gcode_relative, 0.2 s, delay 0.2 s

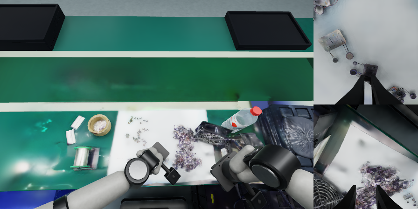R 378 -222 122, 0 0 -100, -55 83 0, 22. L 427 -1 21, 1 0 -100, -71 70 0, 8. Camera 377 3 666, 43 -3 -90, -2 -100 2

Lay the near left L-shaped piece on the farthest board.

T1 G91 G1 X0.0 Y0.0 Z0.0 A0.0 B0.0 C0.0 S22.9
T2 G91 G1 X0.3 Y0.3 Z-0.2 A0.0 B0.0 C0.0 S3.3
